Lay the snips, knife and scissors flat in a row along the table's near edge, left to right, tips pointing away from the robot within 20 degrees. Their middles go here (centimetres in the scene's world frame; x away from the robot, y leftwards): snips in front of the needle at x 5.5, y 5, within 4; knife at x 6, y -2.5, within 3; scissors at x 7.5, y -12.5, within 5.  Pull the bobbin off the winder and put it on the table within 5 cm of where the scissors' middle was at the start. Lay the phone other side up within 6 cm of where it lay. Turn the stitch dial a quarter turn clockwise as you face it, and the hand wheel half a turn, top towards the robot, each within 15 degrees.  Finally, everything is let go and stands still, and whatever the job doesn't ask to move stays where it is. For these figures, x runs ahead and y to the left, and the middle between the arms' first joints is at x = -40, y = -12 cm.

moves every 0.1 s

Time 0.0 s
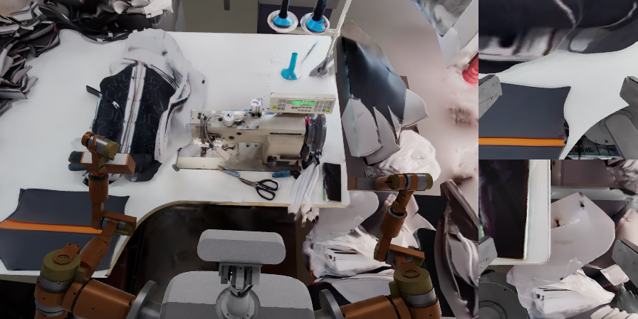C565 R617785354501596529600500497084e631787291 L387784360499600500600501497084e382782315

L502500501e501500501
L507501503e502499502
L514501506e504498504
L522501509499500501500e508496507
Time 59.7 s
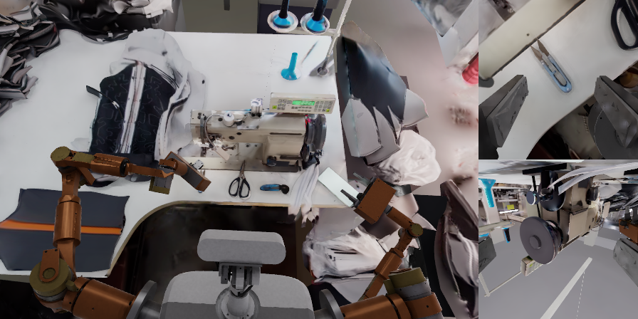C565 R606787361421497561439499421085e614799248 L462780359520595525577500436046e365727349

R493489513500495500500
R499496504
hold
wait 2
R496499503500498501500e501500506
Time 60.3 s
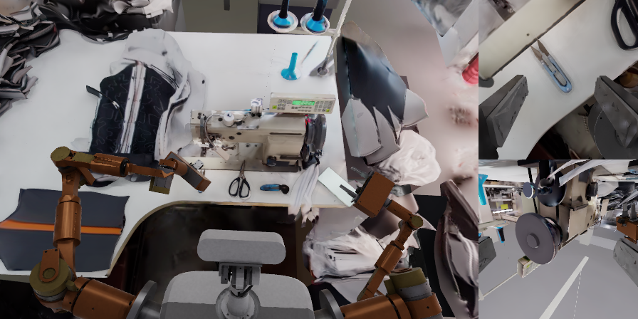C565 R605785364419497558442500419085e616799253 L462780359520595525577500436046e365727349

R487497514501494501500e503498522
R476492527502489502500e506495542
R468486538502484503500e509490559
R464482543502482502500e511483571
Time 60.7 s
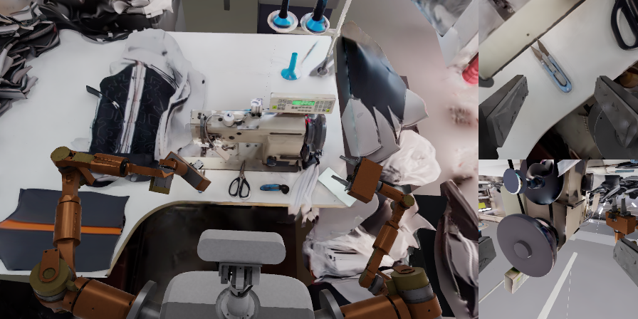C565 R594782376409493542458499409085e620795273 L462780359520595525577500436046e365727349

R467478544501481500500e512475575
R473474543501482498500e514468576
R481471540501484497500e513462571
R490472533500486496500e513460562
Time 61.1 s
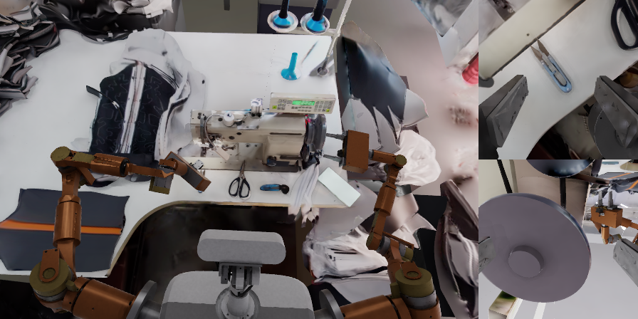C565 R584772393401496516484500401085e626782302 L462780359520595525577500436046e365727349

R496473528499489497500e512462551
R501479520499493498500e510469535
R503486512500497498500e506481520
R501494505e502493508
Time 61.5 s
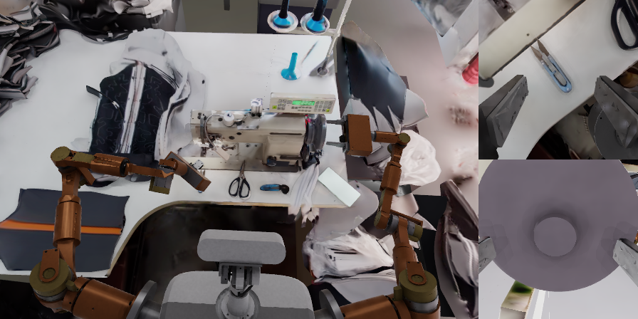C565 R584764401400500507493500400085e630771316 L462780359520595525577500436046e365727349

hold
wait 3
R497500499
R495501499
R495501499
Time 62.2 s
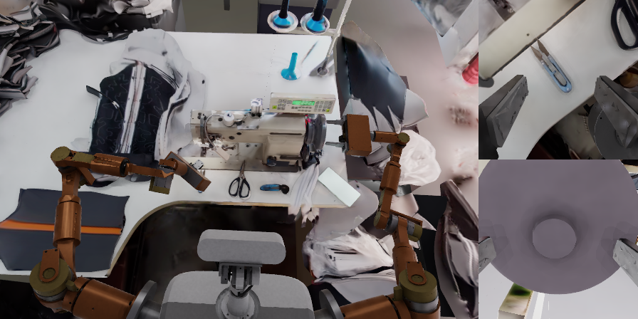C565 R583764400400500507493500400085e630771316 L462780359520595525577500436046e365727349

R495501500
R495501500
R497500499
R497500500
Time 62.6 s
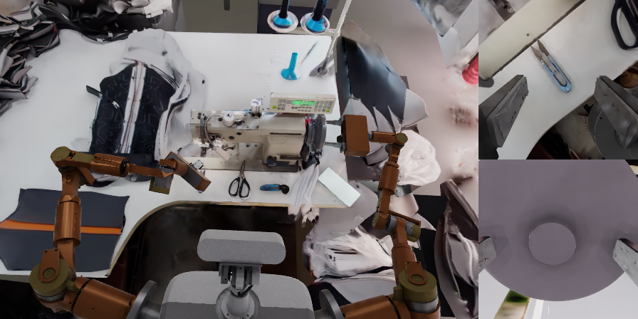C565 R581765400400500507493500400085e629772316 L462780359520595525577500436046e365727349

R497500500
R497500500
R497500500
R497500500
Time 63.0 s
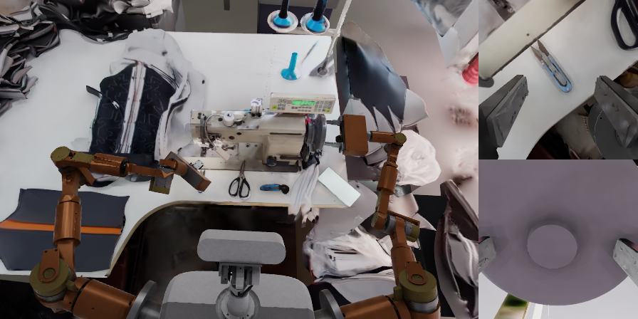C565 R580765400400500507493500400085e628772315 L462780359520595525577500436046e365727349

R497500500
R497500500
R497500500
R500500500
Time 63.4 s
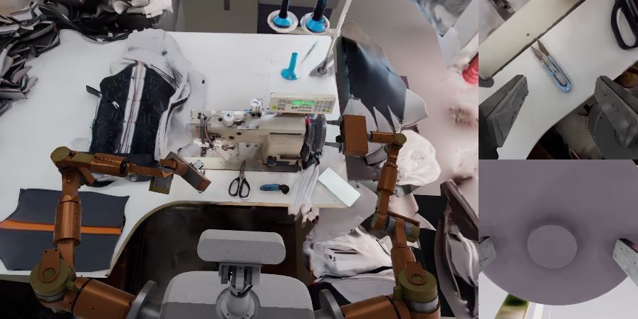C565 R580765400400500508492500400085e628773315 L462780359520595525577500436046e365727349

R500500500
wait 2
R499501500523500499500
R499500500546500498500
R499501499550500498500
R499501499550500498500
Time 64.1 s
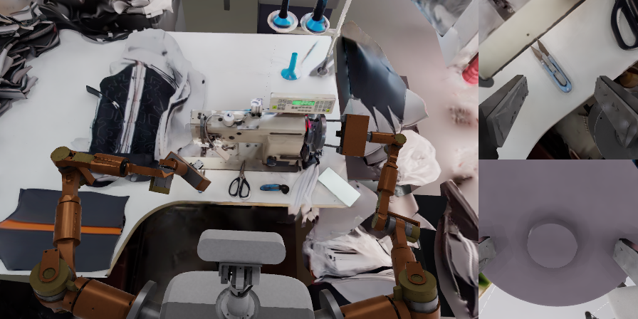C565 R580765401400500508493561421085e629773315 L462780359520595525577500436046e365727349

R499500500549499498500
R499501500550499498500
R499500500550500498500
R499500500550500498500
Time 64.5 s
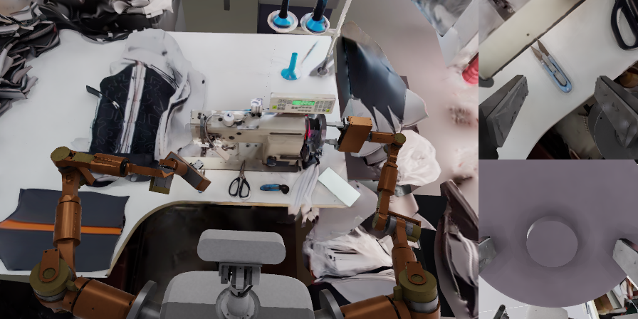C565 R580765400400500508499599488085e629772315 L462780359520595525577500436046e365727349

R499501499550500498500
R500500500550500498500
R500500500550500498500
R499500500550500498500
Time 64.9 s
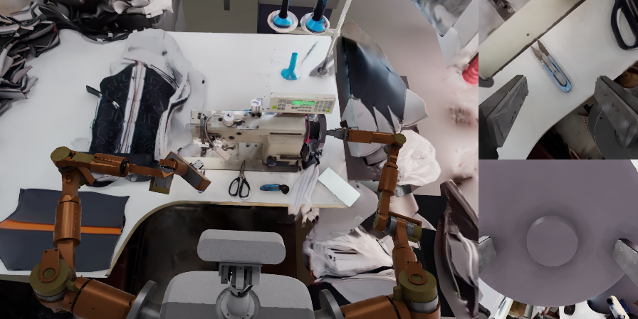C565 R580765401400500508504584554085e630773315 L462780359520595525577500436046e365727349

R499501499550500498500
R499501499550500497500
R499500499550499497500
R499500499550499498500
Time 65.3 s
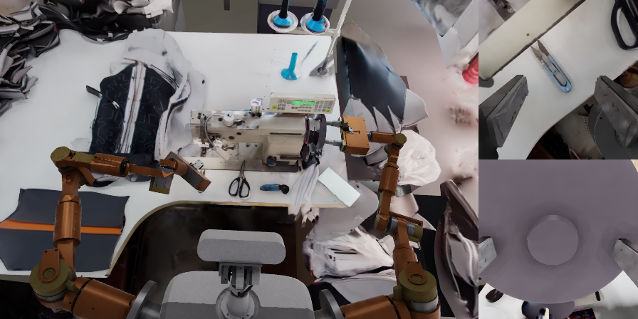C565 R580765401400500509509509599085e630773314 L462780359520595525577500436046e365727349

R499500499527500499500
R499501499504500500500
R501501499
R504500499
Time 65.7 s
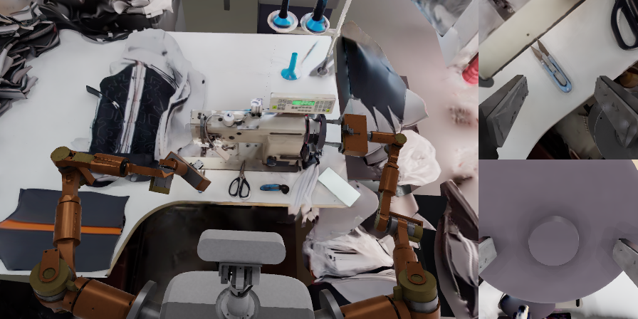C565 R580764401400500509509495599085e630773314 L462780359520595525577500436046e365727349

R504500499
R502500500
R507494500
R514488500e513493502
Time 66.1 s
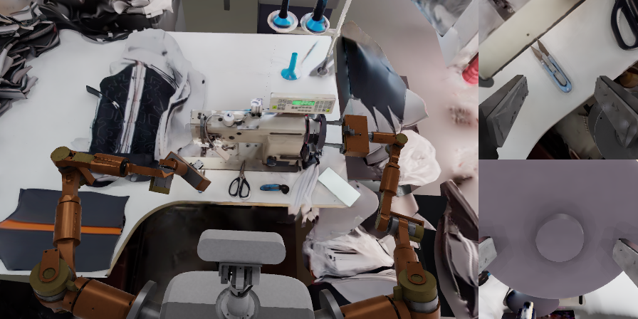C565 R582764400400500508507496600085e631772314 L462780359520595525577500436046e365727349

R510493501e511495502
R503497501
hold
hold
L503502500499501501500e503499501
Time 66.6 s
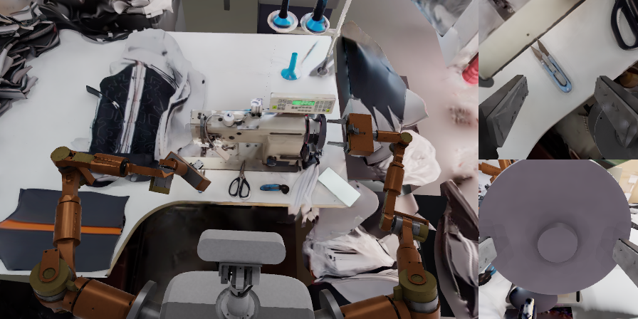C565 R584762400400500508508495600085e634771314 L462781359520595524577500436046e366727350

L510507499497504502500e512498505
L519514497495508504500e522498508
L528518496494511506500e534495511
L536521494493514506500e544493513
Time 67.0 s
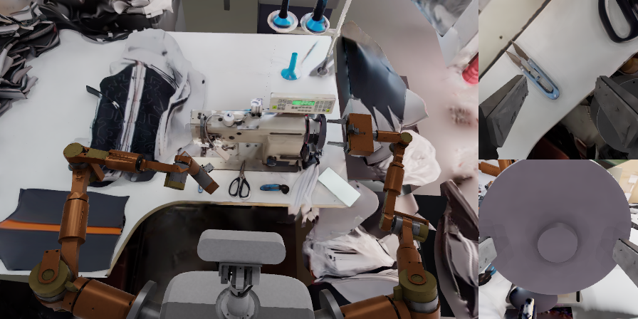C565 R584762400400500508508495600085e634771314 L471788357515598514567500426046e377725353

L542523493492516507500e551490512
L546523493491517507500e560487511
L549521493492518506500e564484508
L550519495493518506500e567482503
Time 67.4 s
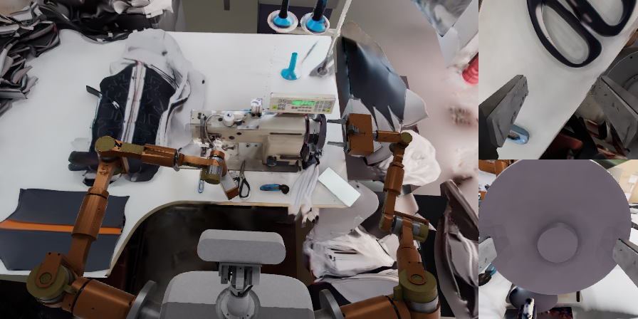C565 R584762400400500508508495600085e634771314 L491798354506600499545496411046e402720355

L553516497495517505500e571480498
L553510499497516503500e569478493
L554505501498516501500e567478488
L552501505500514500500e563478484
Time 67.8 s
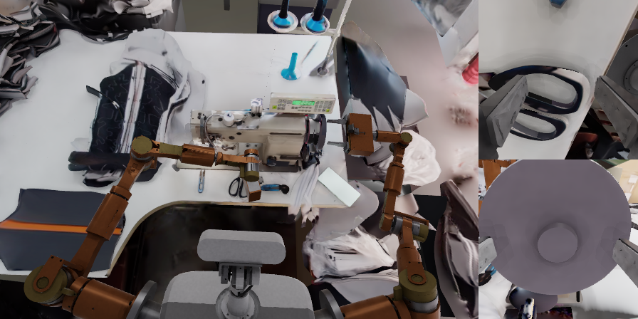C565 R584762400400500508508495600085e634771314 L513802353501600493522493403046e430711351

L550497507502512499500e557480480
L547493508504511498500e551483479
L542491507504509497500e542485479
L536491505504508497500e534488481
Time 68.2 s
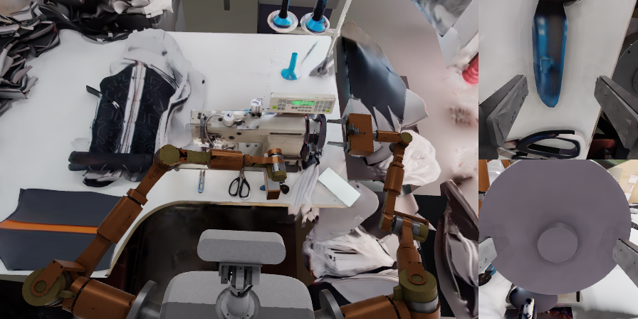C565 R584762400400500508508495600085e634771314 L532800356504600497506497400046e450704343

L527492505504506498500e525492485
L516494502502503499500e515496490
L506497500e506498496
hold
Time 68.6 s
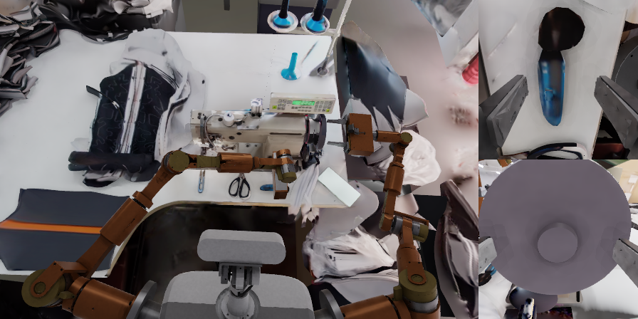C565 R584762400400500508508495600085e634771314 L539798356505600500502500400046e456702338

hold
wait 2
L494501502e494499504
L484501505500502500500e484497510
L483500505500503500500e483496511
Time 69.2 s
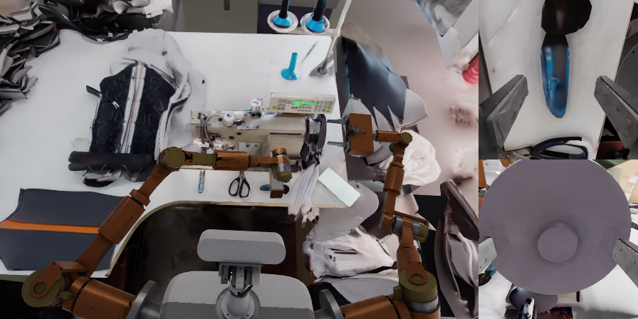C565 R584762400400500508508495600085e634771314 L534798358505600499500499400046e453701341

L491499504e491498506
L498499502
hold
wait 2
L505500499e505501497
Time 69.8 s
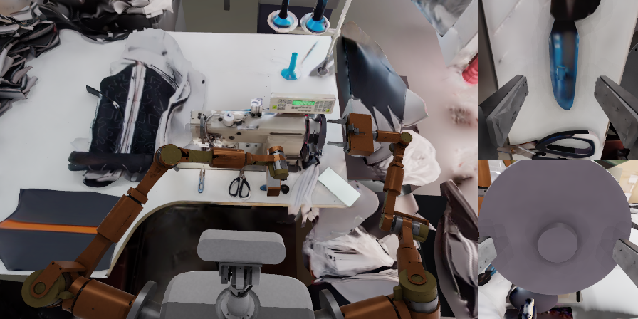C565 R584762400400500508508495600085e634771314 L533798359505600500500500400046e451701342

L514500497e515504491
L516500496e516504489
L508500498e508502494
hold
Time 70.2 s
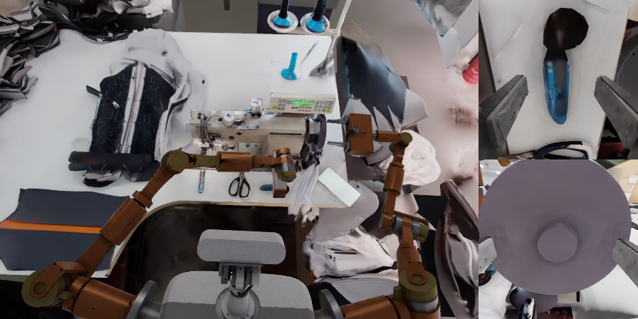C565 R584762400400500508508495600085e634771314 L538797357506600500499500400046e456701339

hold
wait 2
L497509501e499505501
L492527502e495515502
L490530502e495517502
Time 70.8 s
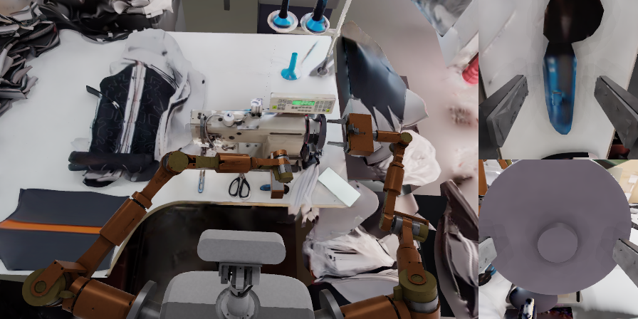C565 R584762400400500508508495600085e634771314 L536804358506600500499500400046e455705339

L494515500e497508501
L499503500
hold
hold
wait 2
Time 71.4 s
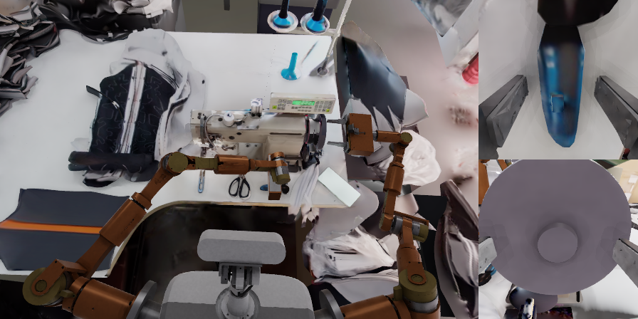C565 R584762400400500508508495600085e634771314 L535807358505600500499500400046e454707340

L500500500500499500463
L500500499500499500463
L500500500500500500483
L500500500500500500485
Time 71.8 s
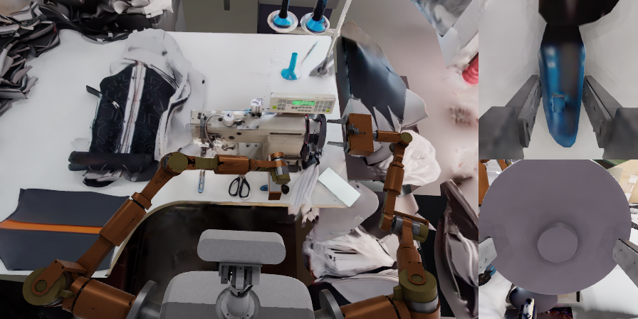C565 R584762400400500508508495600085e634771314 L535807358505600500500500400026e454707340

L500500500500499500485
L500500500500500500485
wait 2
L500495500
L500489500
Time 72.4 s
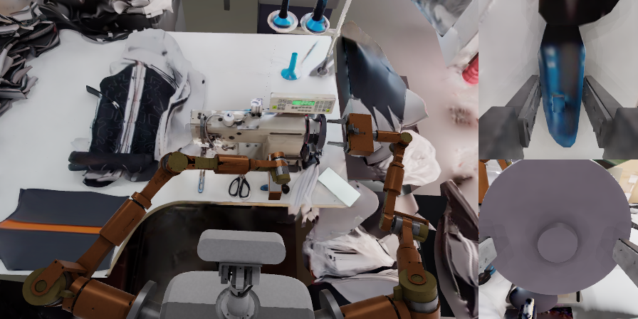C565 R584762400400500508508495600085e634771314 L535806358505600500499500400026e454706340

L496489501500508500490
L492493501500516500490
L491494501500517500490
L491493501500517500490
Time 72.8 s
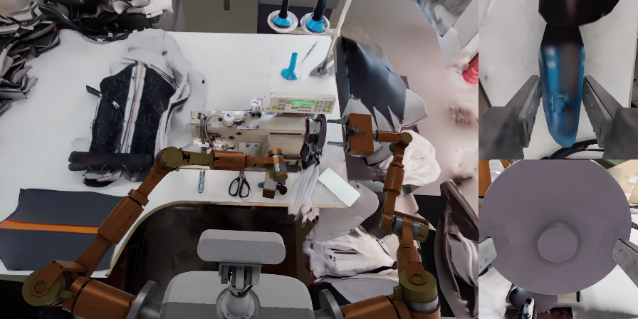C565 R584762400400500508508495600085e634771314 L532802358505600498478500403026e450704342

L491493501500518500490
L491494501500518500490
L491494501500517500490
L491494501500517500490
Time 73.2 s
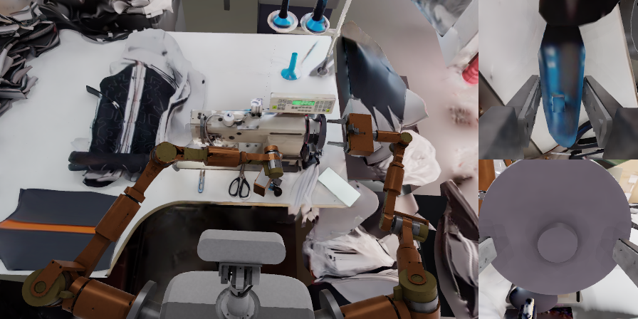C565 R584762400400500508508495600085e634771314 L528800359504600497452499412026e446702345

L491493501500518500490
L490493502500518500490
L491494502500517500490
L491494501500517500490
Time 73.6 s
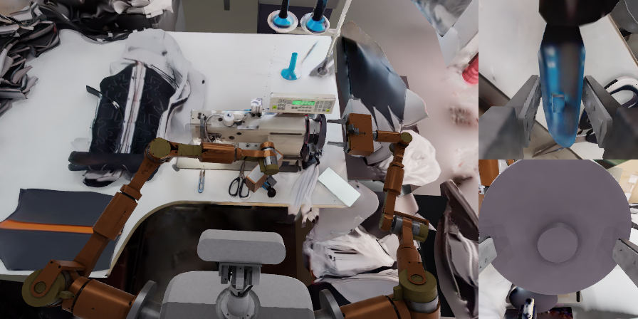C565 R584762400400500508508495600085e634771314 L524797359503600496430499429026e442701347

L491494501500518499490
L491493501500518499490
L491493501500517500490
L491494501500517500490
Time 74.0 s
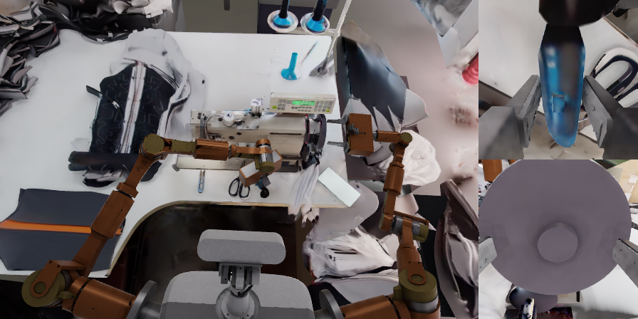C565 R584762400400500508508495600085e634771314 L521795359503600495414500448026e439700349

L491494501500518500490
L491494502500518500490
L491493501500517500490
L491493501500517500490
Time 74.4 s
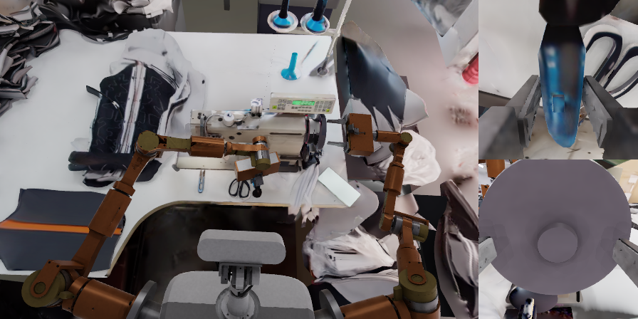C565 R584762400400500508508495600085e634771314 L516792360501600494403500477026e435699351

L491494501500518500490
L491494501500518500490
L495496501500510500490
hold
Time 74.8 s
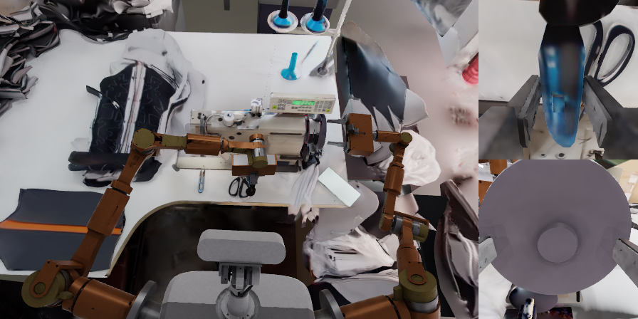C565 R584762400400500508508495600085e634771314 L513790361500600494400500496026e431699352

hold
hold
L480512504e480510506
L436537510500502500490e437533515
L404552510500503500490e406548514
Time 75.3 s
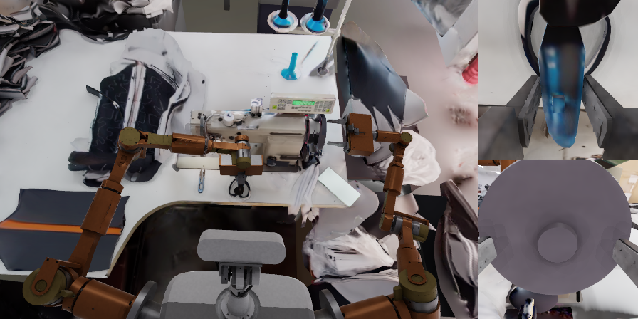C565 R584762400400500508508495600085e634771314 L503795363501600495400501499026e421704355

L420541504500502500490e421540504
L463519499e465518499
L494503500
hold
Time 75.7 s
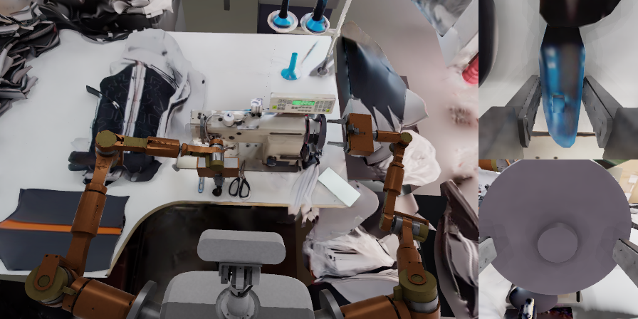C565 R584762400400500508508495600085e634771314 L481807365500600495400500500026e400714357

hold
hold
L500500500500500500517
L500500500500500500517
L500492500500500500506
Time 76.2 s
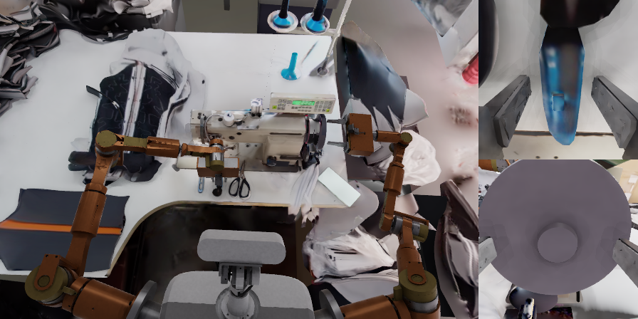C565 R584762400400500508508495600085e634771314 L481807365500600495400500500042e400714357

L500485500
L489482495
L477481490
L472480490
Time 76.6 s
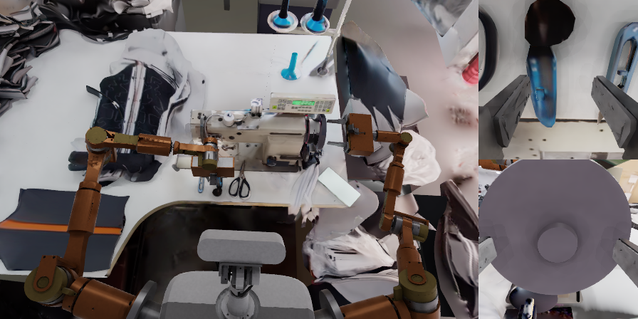C565 R584762400400500508508495600085e634771314 L477800363500600495400500501042e395710358

L473480490
L473481490
L473481490
L484489495
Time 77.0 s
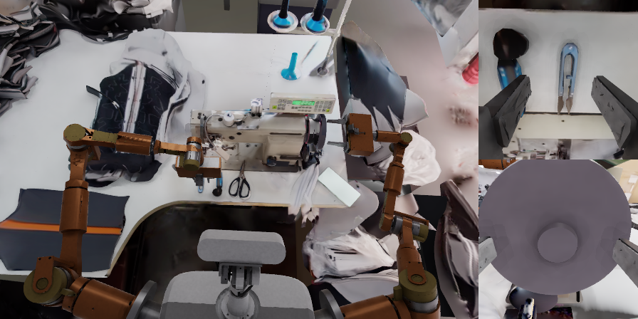C565 R584762400400500508508495600085e634771314 L464791358500600495400500501042e382705357

L496497499
hold
hold
R501520496499500499500e504503495
R506564487497501499500e512511483
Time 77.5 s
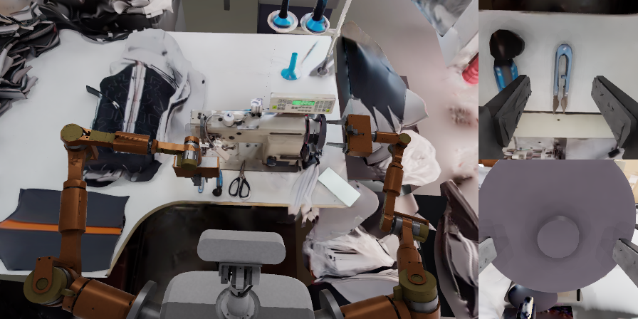C565 R584764400400500508508495600085e634771314 L463790358500600495400500500042e380705357

R514596478495502498500e518515474
R515581478495503497500e515511478
R508534490498502498500e507505490
R502505499
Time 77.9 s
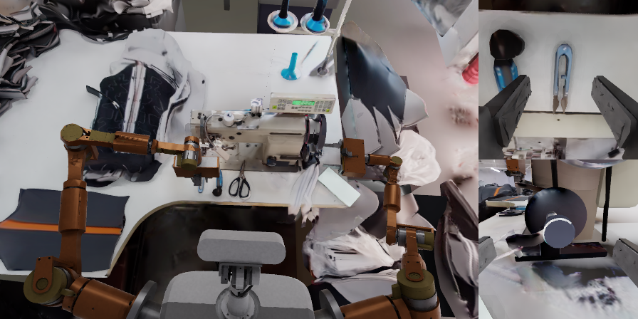C565 R588795392401504510510501599085e639777305 L463790358500600495400500500042e380705357

hold
hold
hold
R498499501500500500460
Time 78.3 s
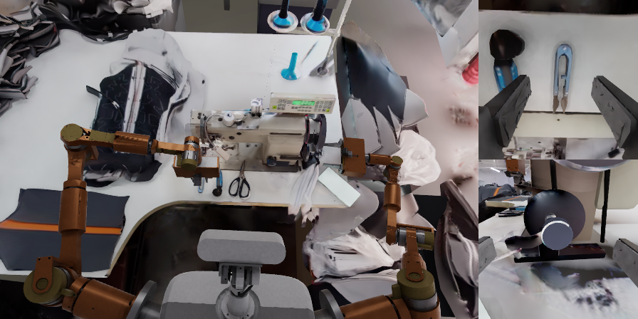C565 R588795392401504510510501599075e639776305 L463790358500600495400500500042e380705357

R496499502499499500460
R496499502499499500481
R496498502
R497499501
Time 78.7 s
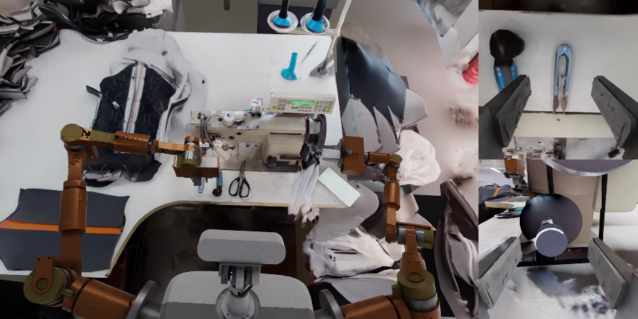C565 R587794393401504510510501599047e639776306 L463790358500600495400500500042e380705357

R497500500
R497500500
R497500500
R497500500
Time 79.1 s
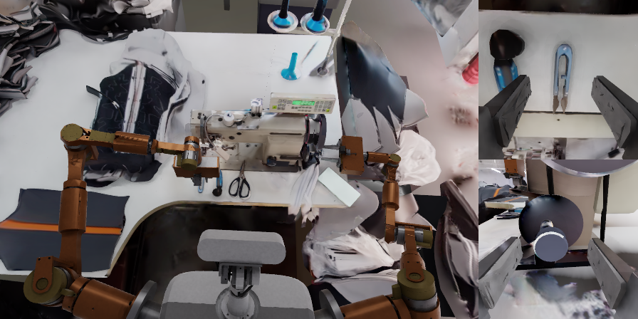C565 R586794393401503510510501600047e638776306 L463790358500600495400500500042e380705357

R497500500
R497500500
R498501500
R498500500
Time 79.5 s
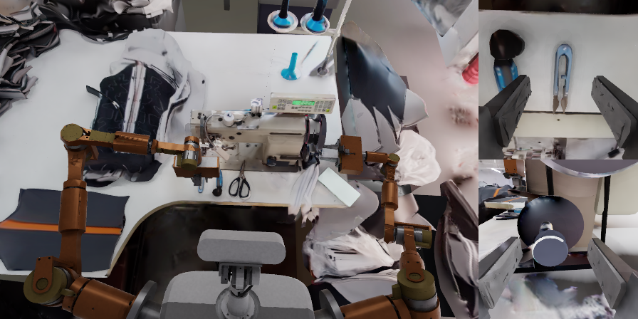C565 R585793394401503510510501600047e638776306 L463790358500600495400500500042e380705357

R497500500
R497500500
R498500500
R498500500
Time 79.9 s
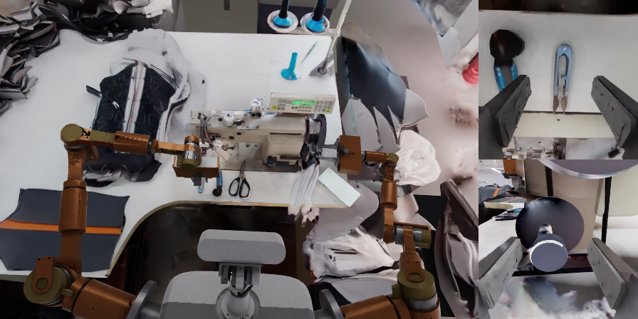C565 R584793394401503510510500600047e637777306 L463790358500600495400500500042e380705357

R497500500
R497500500
hold
hold
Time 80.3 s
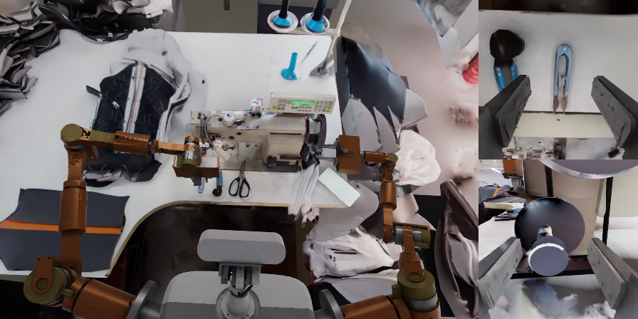C565 R583793394401503510510500600047e637777306 L463790358500600495400500500042e380705357

hold
hold
R500500500500500500464
R500500500500500500464
R500500500500500500484
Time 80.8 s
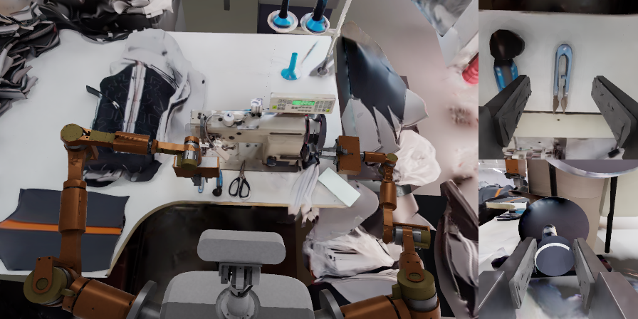C565 R583793393400503509509501600025e637777306 L463790358500600495400500500042e380705357

R500500501500501500486
R500501501500501500486
R500501501500500500486
hold
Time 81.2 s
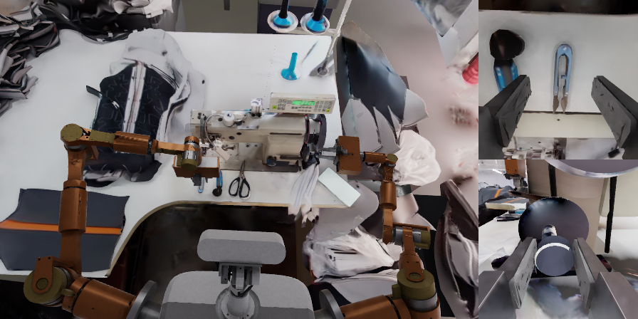C565 R583793393400503509509501600025e637777306 L463790358500600495400500500042e380705357

hold
R507501501
R512501501
R508500501
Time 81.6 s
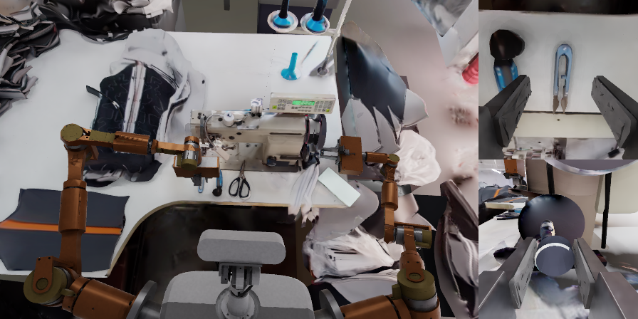C565 R585794393401503510510501600025e638776306 L463790358500600495400500500042e380705357

R509500500501501500490
R512500500
R508500500
R495490486498502493490
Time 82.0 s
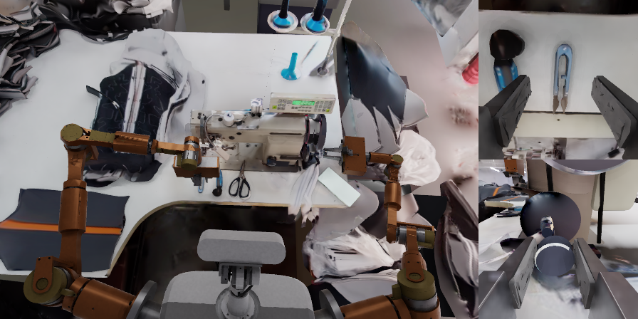C565 R588793393401506511511501599025e641776304 L463790358500600495400500500042e380705357

R486480471495504485490
R484478464496505482490
R485481464496505482490
R486480466495505483490
